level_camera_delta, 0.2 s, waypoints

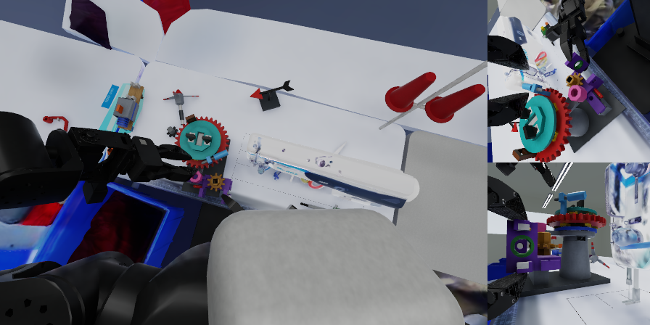R -65 769 50, -74 -1 68, 0 100 2, 77. L -134 595 119, 57 82 9, -49 25 83, 36. Camera 863, 0 98 20, 100 0 0

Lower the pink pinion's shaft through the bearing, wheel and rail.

R500500500500500501486 L464491504500482499501
